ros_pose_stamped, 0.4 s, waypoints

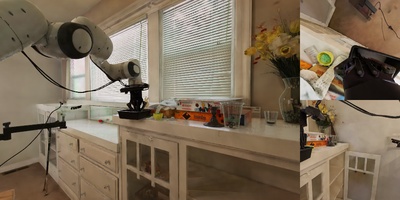R 694 311 22, 1 -9 -100, -61 78 -8, 8. Camera 199 -448 152, 62 79 -4, 79 -62 -1
pose: {position: {x: 0.6943, y: 0.3109, z: 0.0218}, orientation: {x: 0.325, y: -0.944, z: 0.047, w: 0.009}}
gripper: {position: 0.0084}

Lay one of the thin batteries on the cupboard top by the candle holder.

pose: {position: {x: 0.7120, y: 0.3250, z: 0.0785}, orientation: {x: 0.324, y: -0.944, z: 0.044, w: -0.039}}
gripper: {position: 0.0000}
